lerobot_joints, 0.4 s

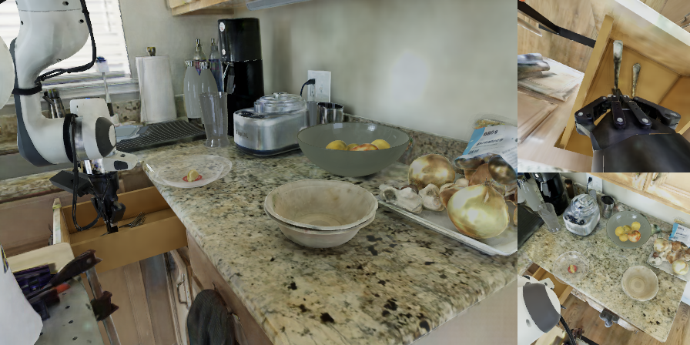R joints 54 39 4 -130 -13 169 52, 239 429 -101, -3 -2 -100, -30 95 -1, 7. Camera 108 -485 360, 52 78 -36, 82 -57 -5
{"j1.pos": 53.8, "j2.pos": 39.5, "j3.pos": 4.4, "j4.pos": -130.3, "j5.pos": -12.6, "j6.pos": 169.0, "j7.pos": 52.3, "grip.pos": 8}

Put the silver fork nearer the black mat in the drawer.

{"j1.pos": 56.1, "j2.pos": 44.9, "j3.pos": 2.1, "j4.pos": -125.3, "j5.pos": -12.8, "j6.pos": 170.7, "j7.pos": 53.9, "grip.pos": 0}
